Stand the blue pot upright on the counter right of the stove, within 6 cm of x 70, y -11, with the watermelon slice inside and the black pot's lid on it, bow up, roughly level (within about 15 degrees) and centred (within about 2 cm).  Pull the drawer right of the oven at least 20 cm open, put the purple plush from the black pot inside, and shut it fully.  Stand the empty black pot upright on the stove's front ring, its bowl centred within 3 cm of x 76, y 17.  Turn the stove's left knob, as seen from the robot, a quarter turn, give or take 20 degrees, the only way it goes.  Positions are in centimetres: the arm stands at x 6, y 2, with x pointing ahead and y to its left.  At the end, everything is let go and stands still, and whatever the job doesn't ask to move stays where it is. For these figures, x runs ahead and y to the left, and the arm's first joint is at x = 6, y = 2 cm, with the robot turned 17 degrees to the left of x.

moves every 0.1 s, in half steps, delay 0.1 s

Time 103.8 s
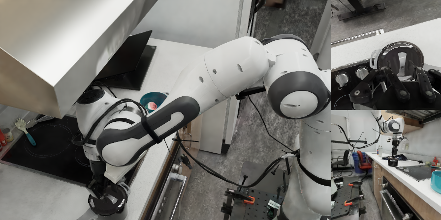C541 R459723405504599487445491417045e566610404

R490502498
R493502498
hold
hold
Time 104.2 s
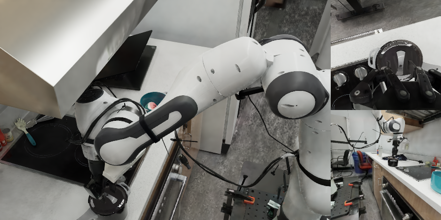C541 R457723405504599486445490417045e565611404

hold
hold
R503500500502500499460
R503500500502500499460
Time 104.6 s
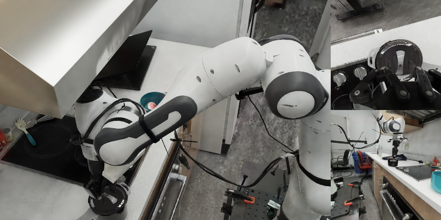C541 R457723405504599486445490417043e565611404

R503500500502500499460
R506502500502500499468
R507504499500500497478
R508504501500500497487
